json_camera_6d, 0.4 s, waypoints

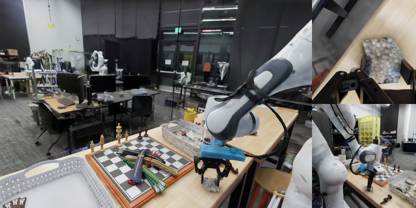R 213 309 597, -6 99 9, -98 -7 16, 52. Camera 443, 6 -97 -24
{"arm": {"position": [0.213, 0.309, 0.597], "rotation": [-0.170, 0.078, -0.982, -0.984, -0.073, 0.164], "gripper": 0.052}}

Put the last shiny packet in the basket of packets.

{"arm": {"position": [0.216, 0.295, 0.595], "rotation": [-0.163, 0.070, -0.984, -0.985, -0.062, 0.159], "gripper": 0.012}}
